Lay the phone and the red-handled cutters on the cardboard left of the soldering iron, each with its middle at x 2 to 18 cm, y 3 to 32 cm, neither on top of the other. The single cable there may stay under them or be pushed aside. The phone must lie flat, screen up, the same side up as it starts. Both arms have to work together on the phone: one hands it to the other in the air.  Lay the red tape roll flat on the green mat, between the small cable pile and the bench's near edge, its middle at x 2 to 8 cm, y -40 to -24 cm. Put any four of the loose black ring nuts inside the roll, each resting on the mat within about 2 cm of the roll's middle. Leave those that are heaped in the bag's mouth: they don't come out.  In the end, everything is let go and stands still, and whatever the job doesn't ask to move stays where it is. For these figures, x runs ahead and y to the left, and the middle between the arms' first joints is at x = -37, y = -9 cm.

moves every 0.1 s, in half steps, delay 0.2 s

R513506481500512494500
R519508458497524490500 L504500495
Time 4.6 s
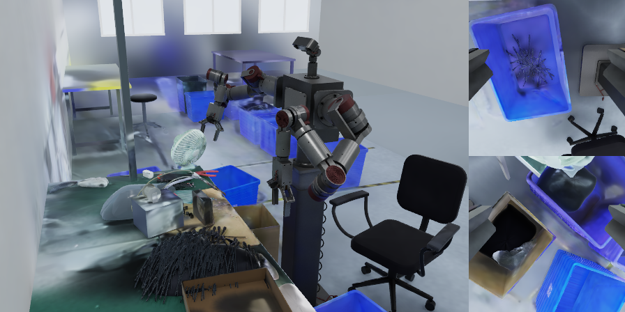C519 R462679806472595490416481551083e483635863 L541679586500600500468500595082e578632559

R525512428491534488500e457520406 L504500495
R533518414488542485500e463514406
R526520409487542489500
R524522409484544492500
R519524411482546496500
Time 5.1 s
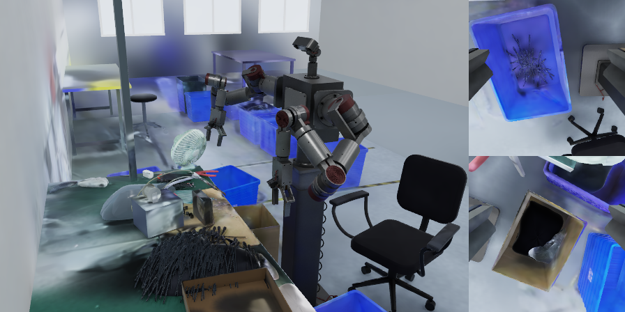C519 R470684796482598494432492573083e476640845 L541679586500600500468500595082e578632559

R512526411481546500500e500514453
R499530413480546508500e500512464
R485530416481544517500
R475530427484538522500
R467530437489532526500
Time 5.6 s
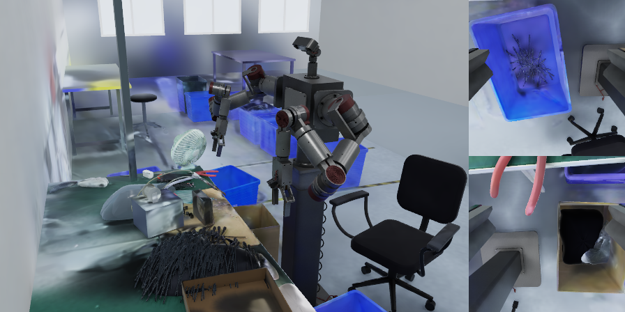C519 R474693773478597489476506597083e477648829 L541679586500600500468500595082e578632559

R462522457493522527500
R462516470496512524500
R474506482497506514500
R488496492498502506500
R491492495
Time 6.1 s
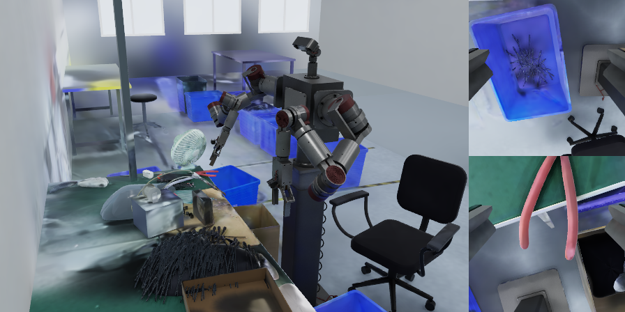C519 R467701763457590490496509599083e481653820 L541679586500600500468500595082e578632559

R492492493
R492494493
R491494495
R494496498
R496496499
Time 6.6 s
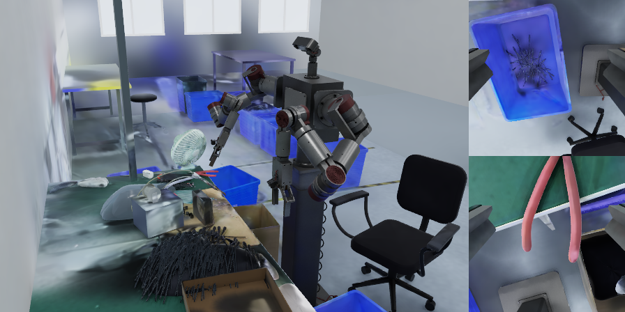C519 R467701762456589490497510599083e481654819 L541679586500600500468500595082e578632559

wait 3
R487522500509508512500
R477542500517518523500
R480542495516516521500
R483538494512510515500
R484534497506506508491
R488532498501502503491e518518509
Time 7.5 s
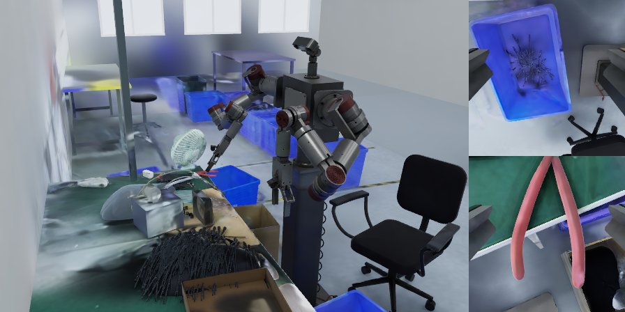C519 R462708763444583504507500600083e484656812 L541679586500600500468500595082e578632559

R497514501500500500471e516514508
R508498503500500500477
R507492498500500500461
R507492498500500500474
R504496499500500500460
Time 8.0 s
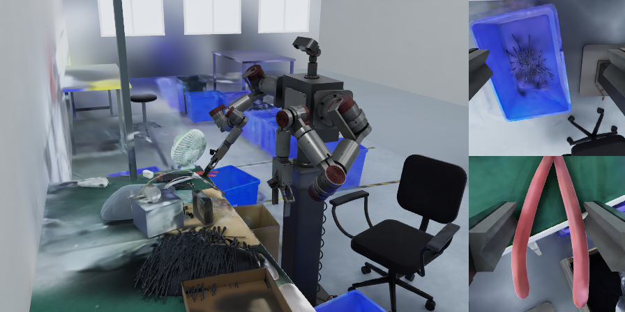C519 R460712762442581505508499600048e487659812 L541679586500600500468500595082e578632559

R500498500500500500462
R500498500500500500462
R500500500500500500462
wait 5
R518480498 L485498518500516500500
R536460496 L472494537500532500500
R544450477500492500490 L457490557502548501500e448470515
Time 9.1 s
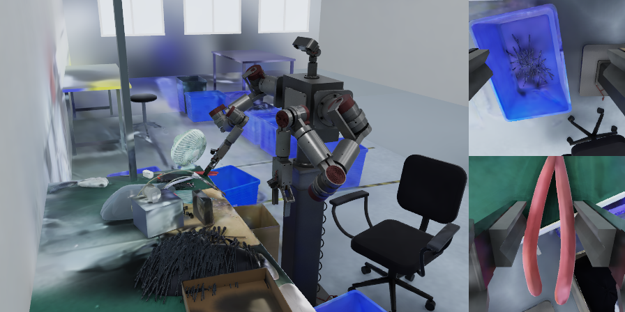C519 R462711762442581506509499600038e487658810 L541679587500600500470500595082e577631559

R546446465500484500490 L448486569502558501500e440460519
R547446428499466502490 L445484572499556502495
R548448396499448504490e512486443 L445484576499558502495
R541452385497442503490e511488457 L445486576501560503492e437464539
R538458380495442502490 L445486576502560501495e442456539
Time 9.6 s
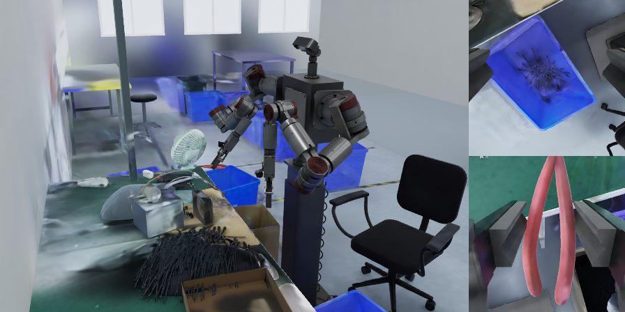C519 R473698752441581496490497599038e488655798 L530676601501600500516500599080e563625566

R536460381496442505490 L445484572500558500493
R536462381496442505490 L444484574499558502495
R536462381494442504490e501494490 L447484572499558502493
R535460379494442504490e508502496 L446484570501558503495
R537466377493444502490 L446484570502558501494e459458556
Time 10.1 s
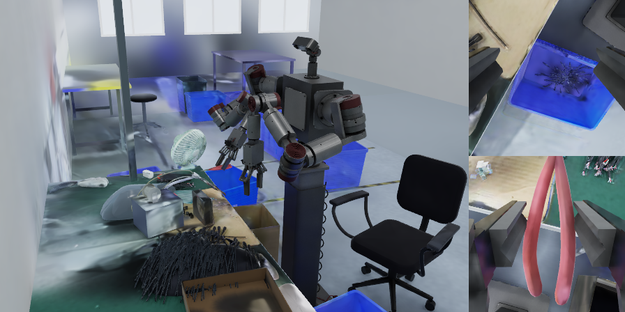C519 R483687721450578463439499579038e487650790 L516673620501600500567500574070e548617579

R538466375491444501490 L446484568500558500500e462456559
R532472373491446501490e503496491 L445482565499558502500
R527480370493448502490e516502480 L446482568499558502500
R525496371494452498490 L448484575500556500500
R520502371494454498490 L448486581500556500500
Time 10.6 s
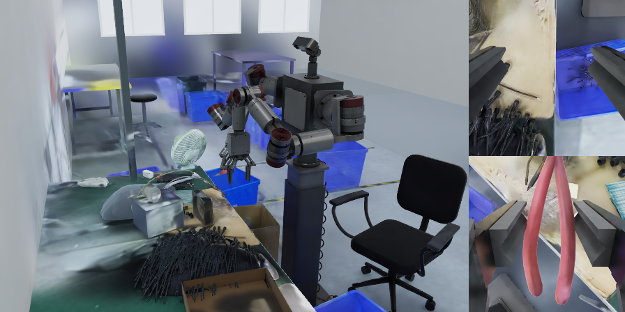C519 R492679687475574437407499536038e486648788 L503669637500600500596500527064e538609594

R509502401494468498490e524494462 L465492575501540503500
R505502432496480499490e536504464 L481496565501522503500
R508506465499490497490 L491500537500512500500
R508502490 L498500512
hold
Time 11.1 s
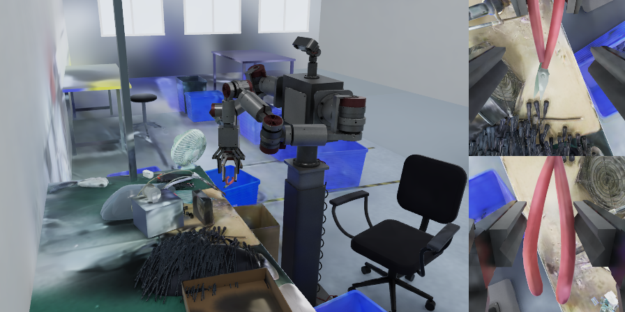C519 R495680662497572430400500504038e491647780 L494668654500600500600500490064e534602611

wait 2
L502522501
L504546501500498500500
L506556502500496500495
L504552501500498500495
L503544499500500500488
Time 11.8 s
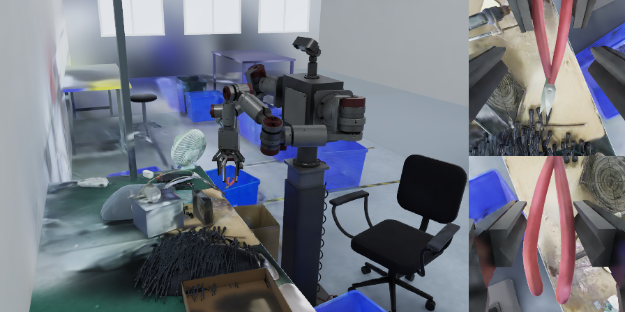C519 R495680662497572430400500504038e491647780 L493673656499600500599501490063e534605612

L503540499501500498491
L503520499501500498464
L500504500498500499469
L500498500500500500460
L500500500500500500470
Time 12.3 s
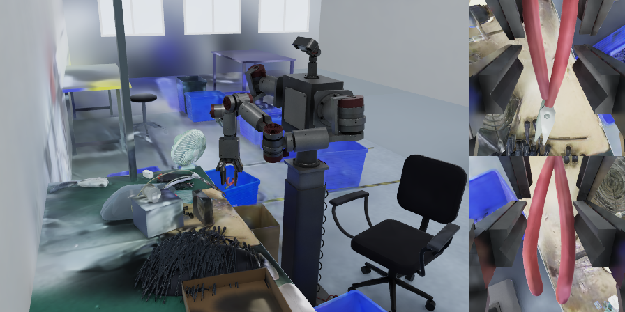C519 R495680662497572430400500504038e491647780 L494681656500600501600500490041e534610611

L498500499500500500470
L500500500500500500470
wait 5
R500500500500500500519
R500500500500500500519
R500500500500500500516
hold
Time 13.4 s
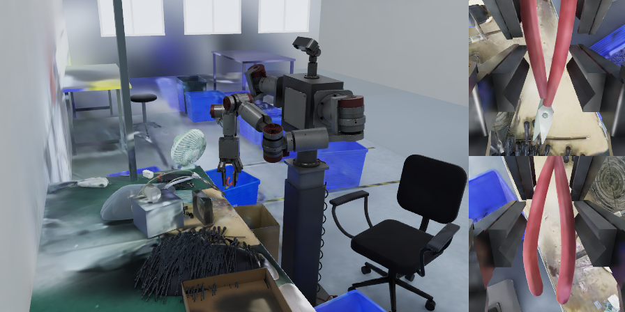C519 R495681662497572430400500504045e491647780 L494681656500600500600500490031e534610611

hold
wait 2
R494486523498506499507
R490472547498510499507
R468486573494526498510
R448504588490540499506e533568563
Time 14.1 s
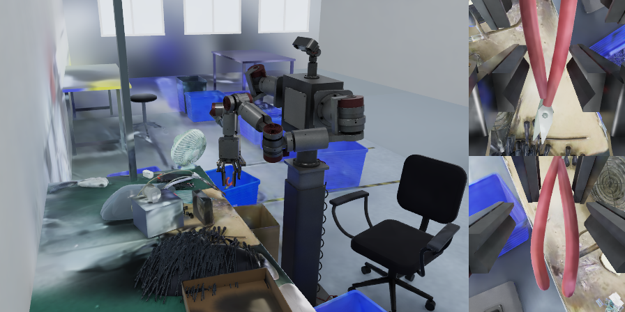C519 R496677664497571429400501506058e492648782 L494681656500600500600500490031e534610611

R438528591489548500509e554578570 L497504478
R436546590488554498506 L496508456500504500490
R434550589489554502509 L497524461502510501490
R434550591490556505506 L500540475504516499490
R435548594489554507509 L507556479505516498490
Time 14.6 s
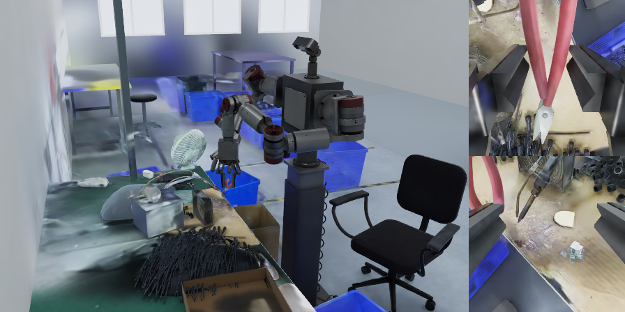C519 R481681685468563430411505545071e499662797 L493682651499600500599501487031e535612607

R436544598491554507506 L512566477505516498490
R434542604490554509505 L503564480505522498490
R435538604490554509500 L491558484503526499490
R433538606492554512500 L491548490503518499490
R433538606491552514500 L495540496501510498490
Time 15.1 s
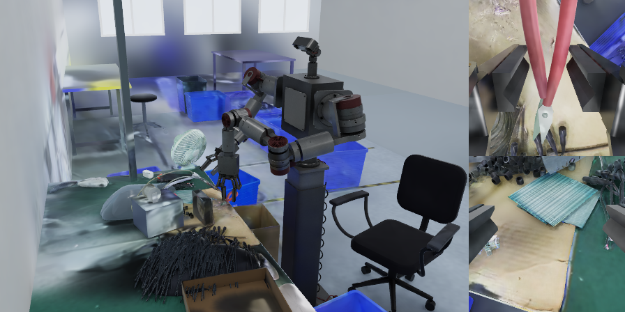C519 R464690708435554447441507580080e514672810 L494695647501600505595501470031e538619601

R433538606493550514500 L496534499
R431540605495550515500 L498532499500502500490
R441536587497540514500 L500532500
R451532572500530511500 L500530500
R463526557500520506500 L500518500
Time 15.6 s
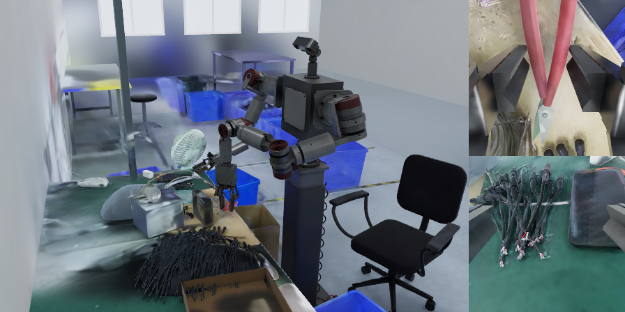C519 R443700737410540484488512599081e525675814 L492706645502600505592501461031e540623601

R474522544501512504500 L502506501
R485512524501506503500
R495504507e488498504
Re490498503
hold
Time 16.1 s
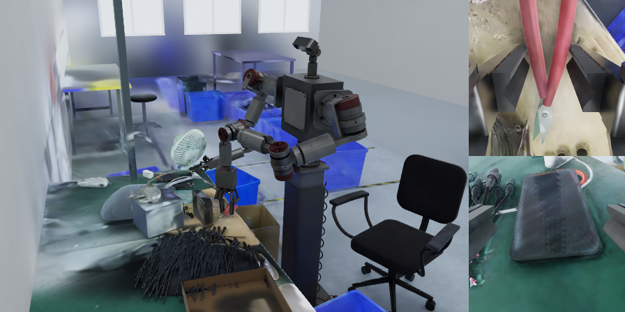C519 R437706749407536497501512599081e525675815 L492709644502600505592501461031e540625602

hold
hold
R484506503 L500500500500502500515
R468512506 L498500499500502500515
R459514507 L500500500500500500530
R459514507 L500500500500500500520
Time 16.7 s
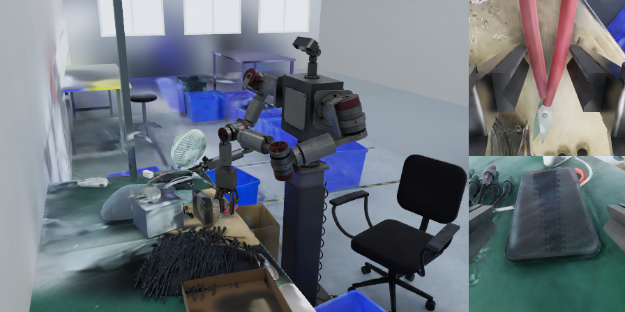C519 R435707749407536497501512599081e523675815 L492709644502600505592500460037e540625602

R462512506 L501478498500500500512
R464512506 L501456498
R472508494 L499438496500498500500
R482506485504500501500 L501430492500494500500
R489504488508500501500 L505412480500488500508
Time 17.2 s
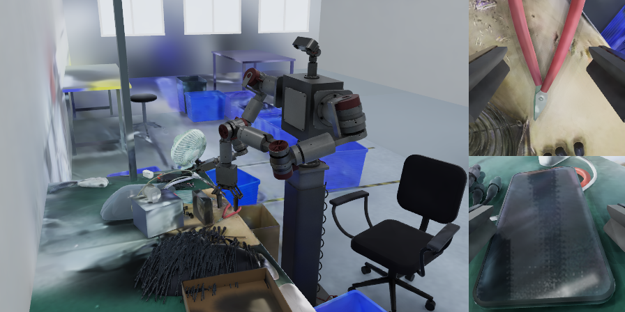C519 R425710750406535497501511599081e518674815 L492704645502600505592500461061e540622601

R494506494511500500500 L509396469498482499508
R497506497513500500500 L510388461495476496515
R497508497513500500500 L510388459494474494511
R499504497506500500460 L507388469493478491511
R501500498500500500460 L504390478493482491506
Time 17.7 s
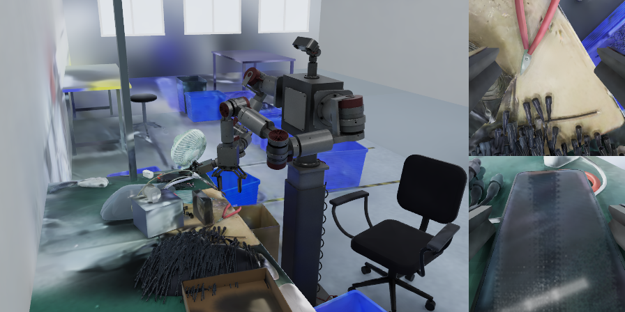C519 R423712748406535500501502600083e516673811 L495680638505600503597496476074e537611598

R500500500500500500460 L502414488494486494500
R500500500500500500460 L503440491496490494500
R500500500500500500460 L501470496
L498490499
hold
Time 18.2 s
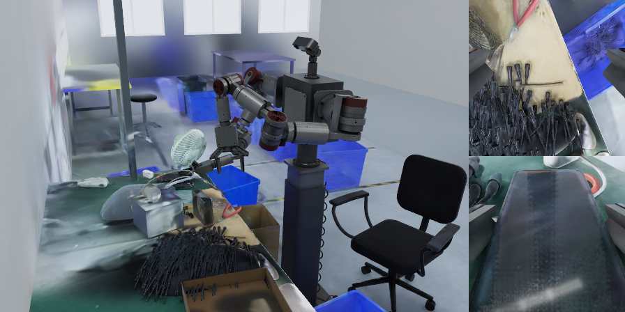C519 R422712748406534501501500600079e516673810 L497659632512599499599488491082e535596602

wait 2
R521492501
R540482500
R553476495
R555474494
R567460473500490500490
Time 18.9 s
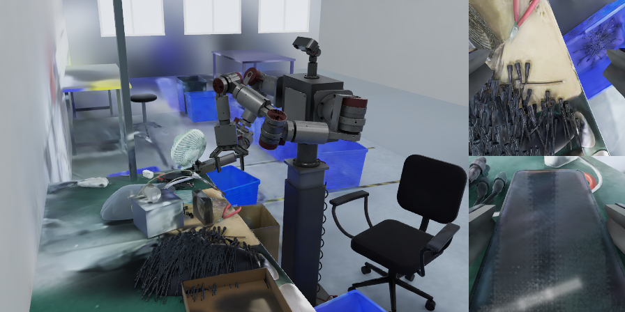C519 R428710748406535501501501600079e519674810 L496658632512599499599488492082e535595603

R577448451500480500490
R577440432498474499490
R575438420500470500490
R571438413500466500490
R568440410498464499490e486496493
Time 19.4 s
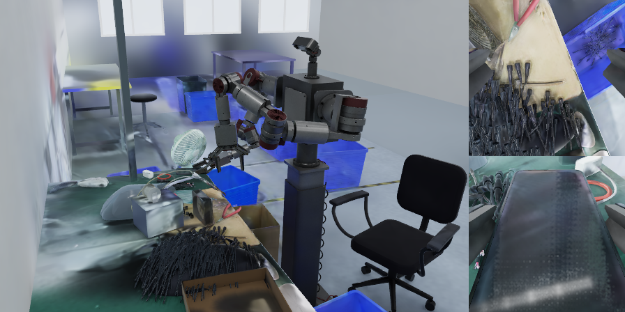C519 R446698737407535487486500599079e525675811 L496658632512599499599488492082e535595603

R565442406498464499490e477494486
R561442405499462502490
R564446404501462503490
R564448402503462503490
R566450396503460503490
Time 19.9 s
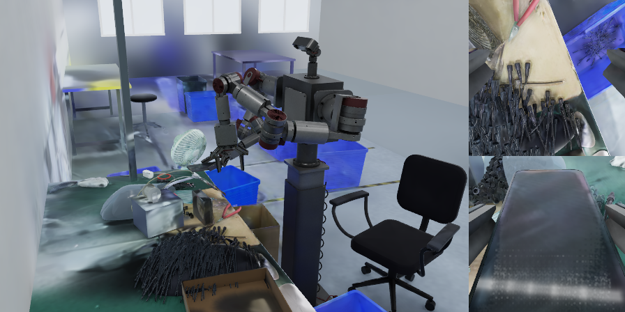C519 R464683713417536458454499589079e522674808 L496658632512599499599488492082e535595603

R565456394501460504490 Le503492492
R563464393501458504490 Le503492492
R562468390502458505490
R557478388502458505490
R552484385500456506490e436462465
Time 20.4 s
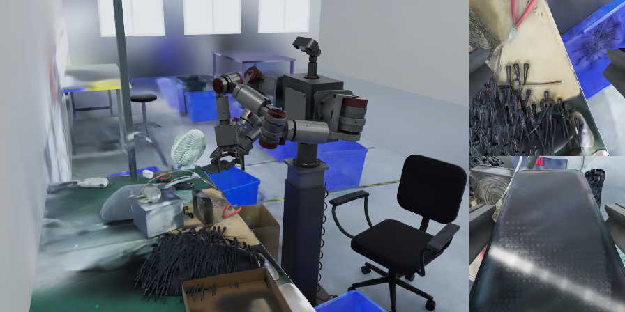C519 R482674686437535431424494565079e514670800 L497659633512599499599488491082e535594603

R547492381501456504490e430456465
R538498382502456505490
R534504380501456504490 L502516501
R527510382501456504490 L502532501
R516506408501468503490e475456457 L502542501
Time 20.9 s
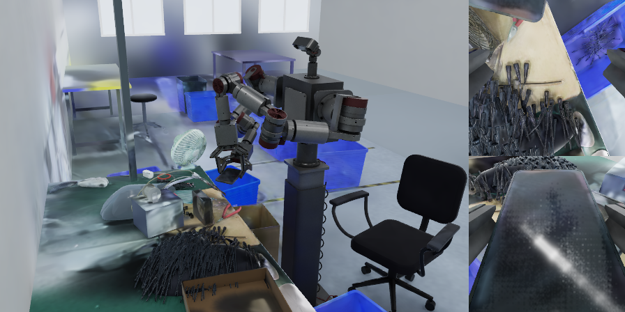C519 R495673655469535412405490530079e500661791 L497659633512599499599488491082e535595603

R507498432500478500490e494470464 L502546501
R513502464499488496490 L502544501
R502498488 L502538501
Re515512501 L503522499
Re516514503 L501508498
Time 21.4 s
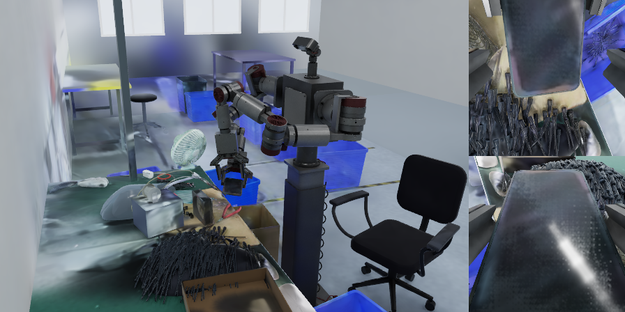C519 R498676638489536408401489508079e493651783 L497668633512599499599488491082e536600601

hold
hold
hold
hold
hold
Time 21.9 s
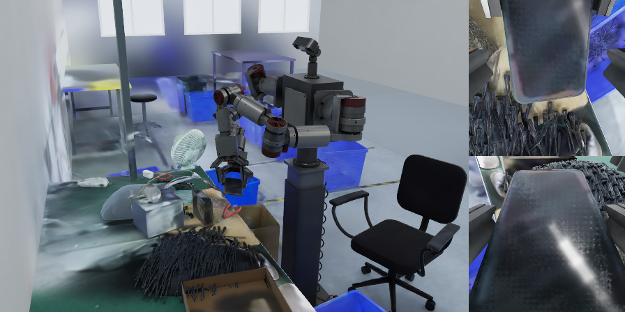C519 R499676638489536407401489508079e495652783 L497670633512599499599488491082e536601600

hold
hold
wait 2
L501516498
L501532498501498503500
Re520518503 L503538497
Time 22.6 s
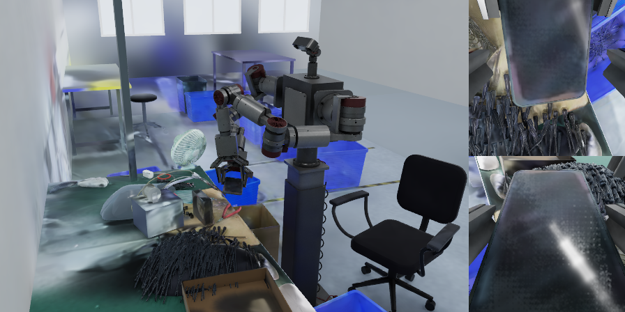C519 R498675638489536407401489507079e495653783 L497671633512599499599488491082e536602600

Re527520503 L503538497
R504504501 L514524496
L525510496
L518502496
L509502499
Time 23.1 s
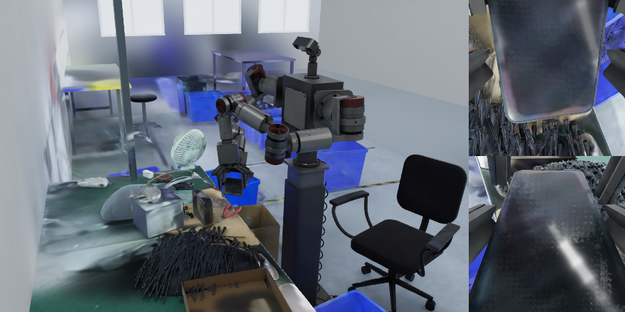C519 R499676638489536407401489507079e498655783 L498678633510599500599490492082e537607597

R499500502499500497490e520514503 L504504499499498502500
R499500502498500495490e520514503 L503504499501500504500
R500500500499502491490 L501504498502500507500
R500500500501500492490 L499506497502500507500
R500500500499500491490 L499506497499500508500
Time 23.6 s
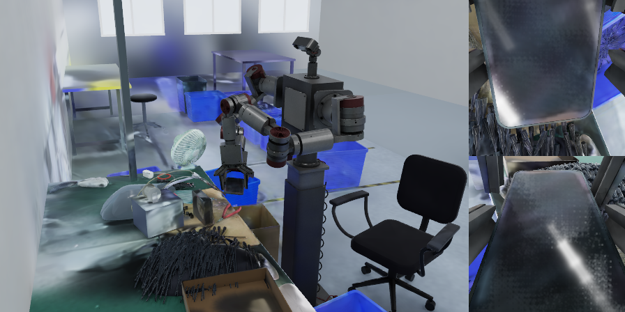C519 R500675638490535407401492507079e500656783 L500679632508600500599492492083e539609594

R497500501499500491490 L498506499499500508500
R497502501499500491490 L500506500501500509500
R497502501499500491490e515510501 L500508500501500509500
Re520510498 L499506497
L498502499
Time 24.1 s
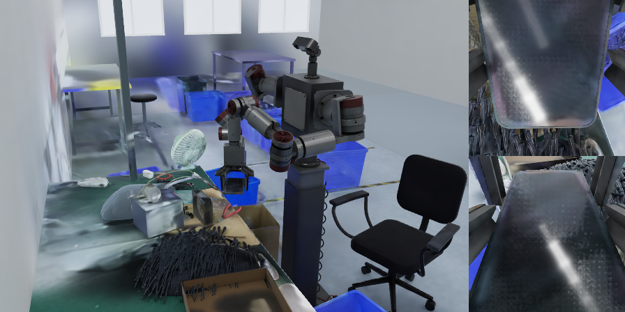C519 R500675638493536407400500507079e500656784 L499680632500600500600500493083e541611590

L496500501500500500460
L494500500500500500460
L496500499500500500460
L498500499500500500460
L500500500500500500460
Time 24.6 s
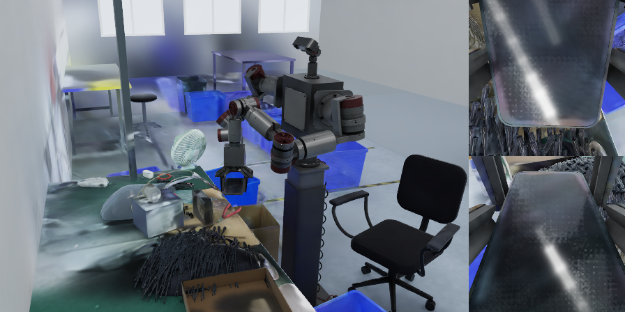C519 R499676638494536407400503508079e501657784 L499681632499600501600502492079e541612589

hold
hold
R500500500502500501514
hold
hold
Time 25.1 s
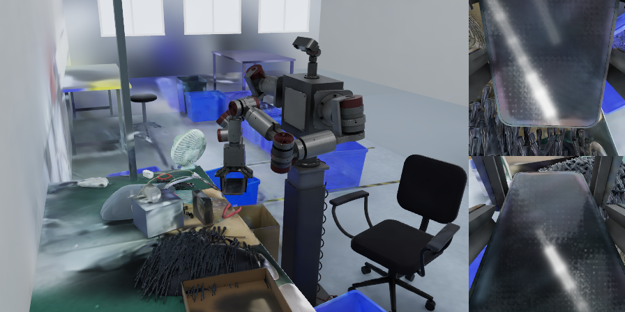C519 R499676638494536407400502508079e502658784 L499681633499600501600502492079e541612589

hold
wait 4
R493490525
R489480549502502501500
R459488579509508499500
R439500599515510499500
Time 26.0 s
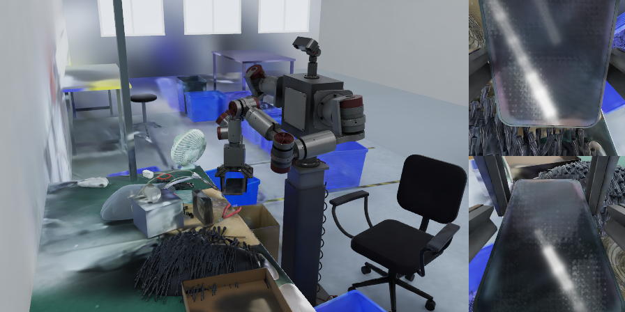C519 R499673641493536407400501507081e500658786 L499681632499600501600501492079e541612588

R419510603520512498500 L500504475500496500490
R410516599520514497500e473500548 L502508452500494500490
R405520594520514497488e473494541 L516526444500482500490
R406526592521512495488 L527544448500470500490
R403522589521512495479 L531560447500468500490
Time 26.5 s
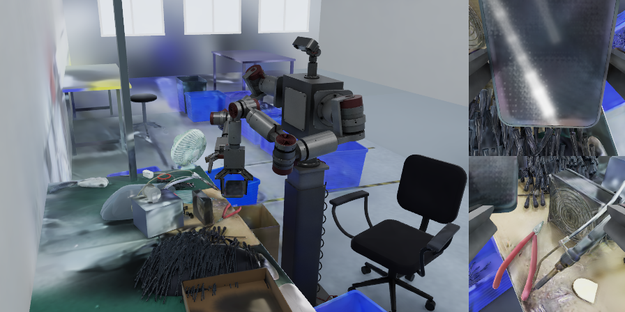C519 R483672662486547413401501516081e494659797 L499681628499600501600501494079e543613586

R400520585522512493487 L531566447500468500490
R398520585522510491480 L536560445501466498490
R398518585522510491487 L539552444501464498490
R398516583520510490480e471472509 L525550458500474500490
R398516583521510488487e476470502 L516550474500486500490
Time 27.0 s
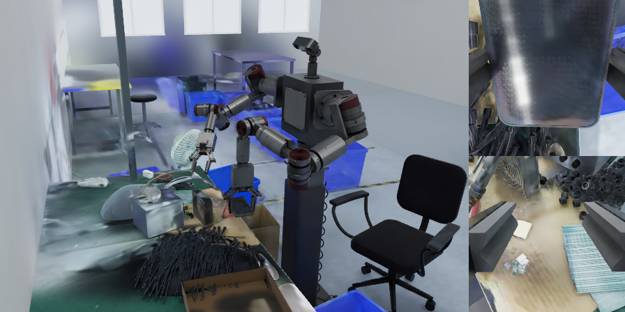C519 R457680687482567428404504527050e483653806 L507696613498600501596501526079e554623574

R403518582520510486481 L509542486500492500490
R401514582519508488488 L505534491
R402512586519510488492 L500530494
R403510587519512488500 L499530496501498498490
R408510591517512487500e475452487 L499530496
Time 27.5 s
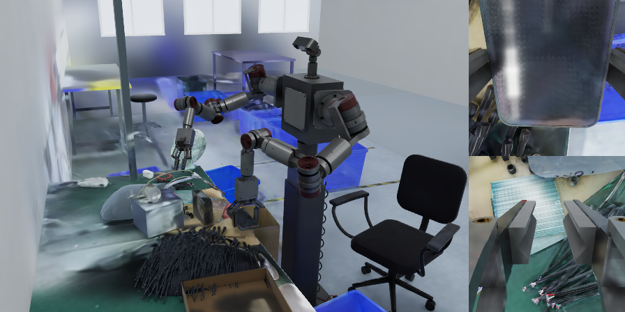C519 R431686709485581443407507535022e475643807 L509706609498600501593502536079e561628570

R412510594517512489500e489458464 L499530497
R427512599516514491500 L500518500
R443514601513514492500 L500506500
R455516609511516500500
R470518615509518505500
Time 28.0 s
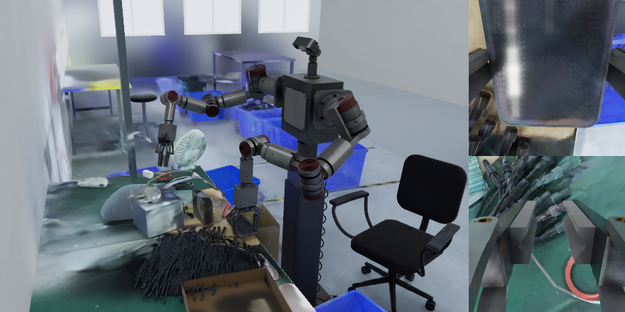C519 R409689734487590458412509546022e470634804 L509712607499600501593501538079e562630570

R485530601506514506500
R495534581506512508500
R501540551504508508500
R503546529
R502530511
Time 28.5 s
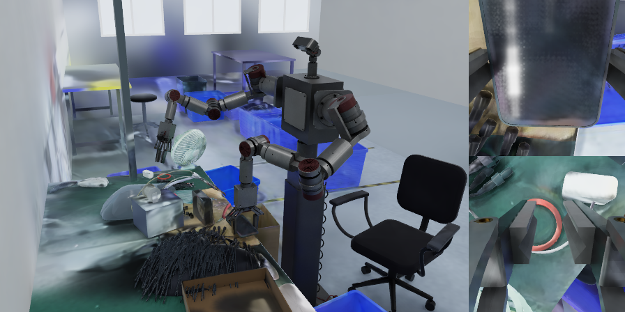C519 R402693756478591465417502556022e472640813 L509712607499600501593501538079e562630570

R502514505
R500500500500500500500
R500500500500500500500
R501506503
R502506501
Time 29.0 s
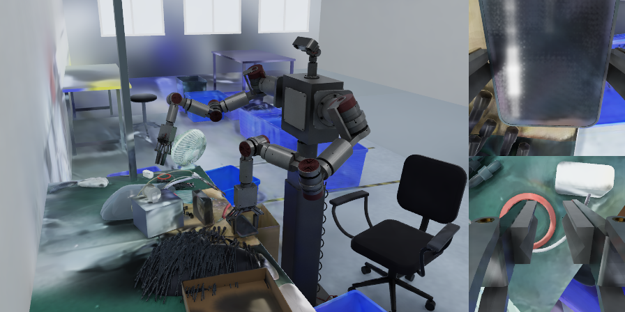C519 R401696758475590465419501558021e474643816 L509712607499600501593501538079e562630570

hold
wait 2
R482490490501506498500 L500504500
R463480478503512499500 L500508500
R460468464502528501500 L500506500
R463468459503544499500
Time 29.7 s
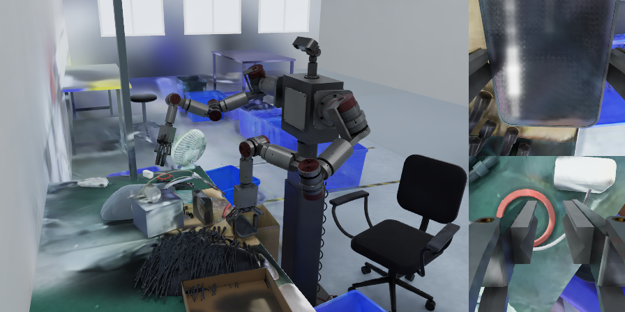C519 R400697758476591467420501560021e473642814 L509713607499600501593501538079e562630570

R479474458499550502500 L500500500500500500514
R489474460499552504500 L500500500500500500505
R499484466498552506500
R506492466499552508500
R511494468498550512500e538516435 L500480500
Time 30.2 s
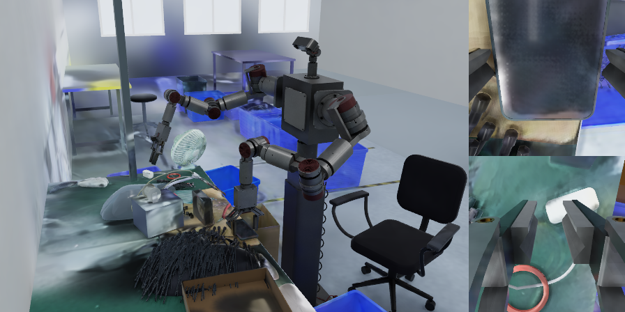C519 R394691750464591481455501589021e473636800 L509713607499600501593501538081e562630570

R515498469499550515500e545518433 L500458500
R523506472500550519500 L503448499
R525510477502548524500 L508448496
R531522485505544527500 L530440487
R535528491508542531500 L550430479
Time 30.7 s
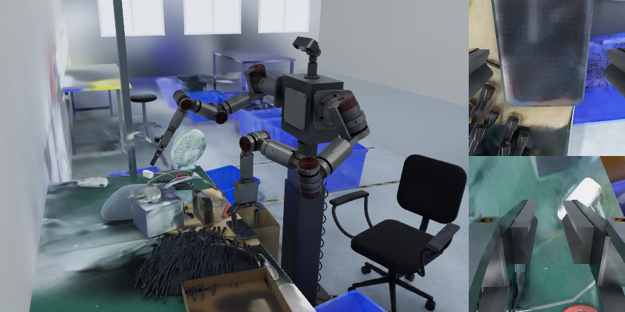C519 R396690744447585502505500600021e482639786 L510706608499600501593500537082e562627569

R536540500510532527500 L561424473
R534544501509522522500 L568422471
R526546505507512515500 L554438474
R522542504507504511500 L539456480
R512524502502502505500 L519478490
